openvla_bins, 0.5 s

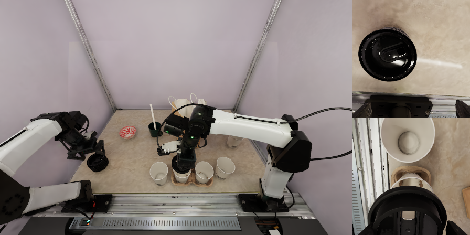R 24 186 507, -20 75 63, -3 -64 77, 77. L -412 188 576, 10 73 68, 97 -23 9, 94. Camera 663, 0 -77 -64

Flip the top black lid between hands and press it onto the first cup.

128 128 128 127 129 127 176 121 142 141 128 123 132 255
